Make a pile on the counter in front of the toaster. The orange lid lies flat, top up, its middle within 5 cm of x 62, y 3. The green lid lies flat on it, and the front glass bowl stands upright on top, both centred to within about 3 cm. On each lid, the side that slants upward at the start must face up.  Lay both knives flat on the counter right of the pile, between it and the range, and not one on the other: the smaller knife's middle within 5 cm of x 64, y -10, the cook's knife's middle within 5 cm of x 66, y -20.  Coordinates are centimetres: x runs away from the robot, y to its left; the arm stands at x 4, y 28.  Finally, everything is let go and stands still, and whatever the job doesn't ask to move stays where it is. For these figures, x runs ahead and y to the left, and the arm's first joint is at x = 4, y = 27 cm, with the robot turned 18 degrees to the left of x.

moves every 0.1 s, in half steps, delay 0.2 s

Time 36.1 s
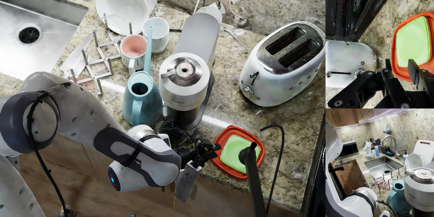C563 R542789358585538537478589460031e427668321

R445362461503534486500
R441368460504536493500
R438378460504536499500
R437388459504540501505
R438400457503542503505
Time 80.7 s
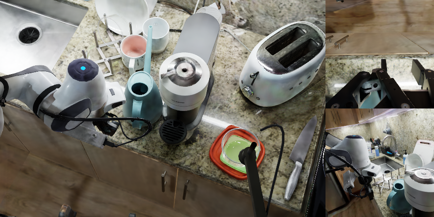C563 R449786371497600498407498537043e399656288

R412468679510502487500
R416478683510502484500
R417502681508502486500
R416522680505502486500e481606598
R434564655503500486500
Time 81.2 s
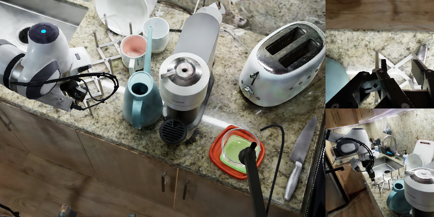C563 R427780397498600503406497534043e395663293

R450600633497500486500
R481618595497502486500
R501626568497504489500
R508610549500506492500
R508592544501506493500
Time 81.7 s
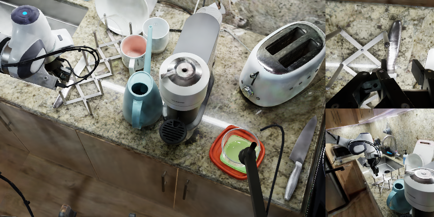C563 R414791416500600503405499531043e393677306

R505558541506506494500
R504534540506506494500
R504518537507506496500
R503512534507506496500
R503512531506506497500
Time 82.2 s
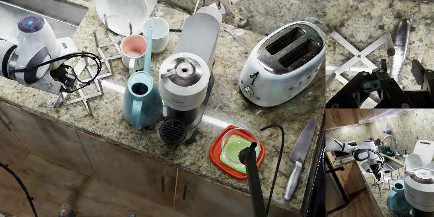C563 R415804418502600501405502531043e392687312

R505512530506506497500
R503514525504506496500
R503514520503504497500
R502510510
R499504504
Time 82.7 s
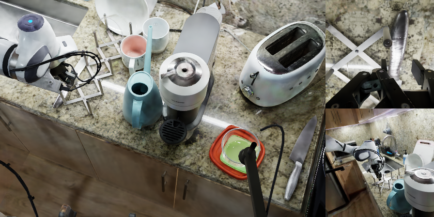C563 R415804421503600503406502533043e393688313

R500498500
R499496499
R500494497
R500496497
R500496497
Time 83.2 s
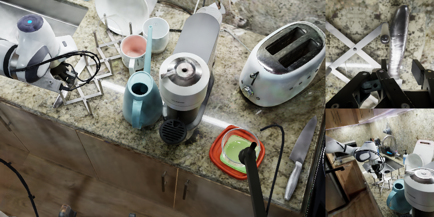C563 R415806423504600504406503534043e393690314

R500496497
R500496497
R500496497
R500496497
R500496497
R500496497
R499496496
R499496496
R500498494
R501500496
R503500494
R501500496
R500500497
hold
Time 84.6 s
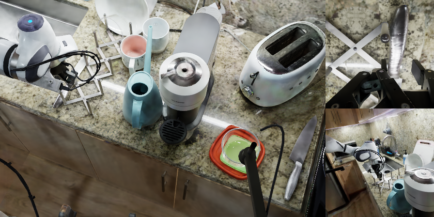C563 R415805423504600504406502534043e393690313

hold
R500510497
R500522497500502500500
R500530497
R500536500
R501538504
R504538510
R507536513
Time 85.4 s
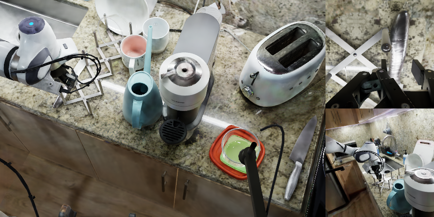C563 R414807421503600502406502535043e393690313

R507534515
R507530515
R506528517
R505524518
R506522520
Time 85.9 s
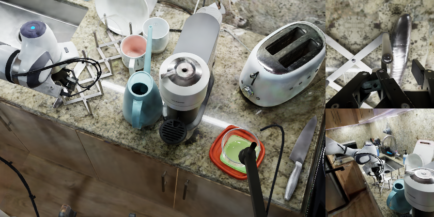C563 R414811420503600502407502536043e393691314

R506520520
R506520520
R506520520
R503518520
R503518517
R503512514
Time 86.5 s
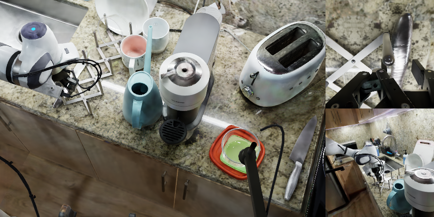C563 R415812420503600503407502536043e393692314

R500508508
R499502504
R499496501
R499494499
R500494497
